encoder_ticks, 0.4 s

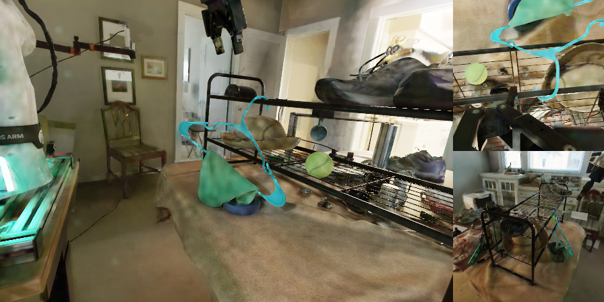R joints -2 -29 -19 -144 6 138 -24, 467 -141 418, 40 11 -91, -2 99 11, 89. Camera 200 -659 316, 46 86 -23, 89 -45 7
2030,1720,1833,411,2115,3613,1778,89

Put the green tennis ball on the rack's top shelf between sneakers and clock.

2301,1782,1481,322,2368,3984,1369,89
